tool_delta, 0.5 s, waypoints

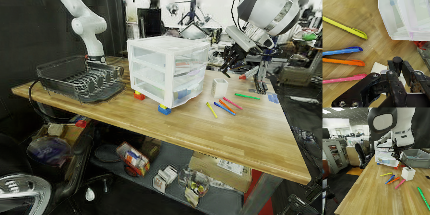R 311 247 742, -37 89 28, -41 -43 81, 14. Camera 445, 1 54 84, 100 -1 0

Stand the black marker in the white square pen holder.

R474544476475525571486
